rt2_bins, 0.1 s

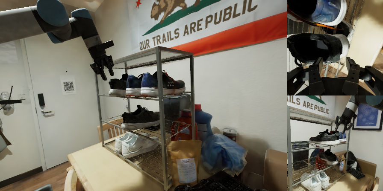R 577 -13 545, 40 10 -91, -88 -21 -42, 49. Camera 222 -645 506, 69 72 -12, 71 -70 -7

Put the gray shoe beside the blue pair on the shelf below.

0 129 128 125 128 129 129 108
